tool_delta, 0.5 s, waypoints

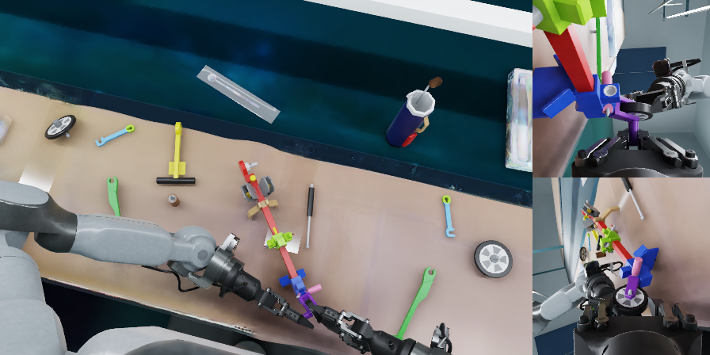R 103 958 9, -81 40 42, 25 90 -36, 51. L 85 963 -14, 86 1 -51, 0 -100 -3, 12. Camera 1060, 0 96 29, 100 0 0

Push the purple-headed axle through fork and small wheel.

R498499501500499500490 L507501502500500500489
